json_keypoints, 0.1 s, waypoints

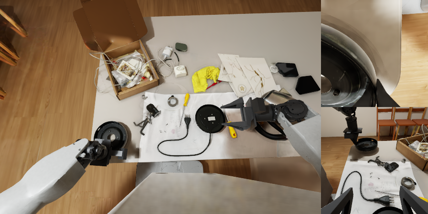R 330 -170 219, 0 97 -25, 100 0 0, 60. L 200 304 42, 0 1 -100, -100 6 0, 4. Base. Head 0 70. Camera 161 61 780, 34 1 -94, 1 -100 -1
{"right": {"points": [330.2, -285.8, 249.3, 290.4, -169.5, 219.2, 370.5, -169.7, 218.9]}, "left": {"points": [200.6, 302.8, 161.6, 188.3, 304.5, 41.7, 211.9, 303.2, 41.6]}, "base": [0.0, 0.0, 0.000], "head": [0.000, 1.230]}

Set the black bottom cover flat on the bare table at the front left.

{"right": {"points": [330.5, -286.2, 248.8, 289.9, -170.0, 219.3, 370.2, -170.0, 218.5]}, "left": {"points": [202.3, 303.6, 149.0, 190.0, 304.7, 29.2, 210.0, 303.7, 28.8]}, "base": [-0.7, 0.0, -0.001]}
